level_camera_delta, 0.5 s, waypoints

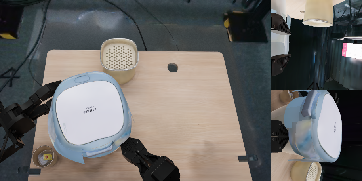R 13 642 129, -60 46 65, 73 0 68, 0. L -174 623 279, 77 -3 64, -7 -100 4, 47. Camera 855, 6 91 41, 100 -7 0

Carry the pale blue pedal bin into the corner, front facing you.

R497482505503500503500 L515502485499505500499
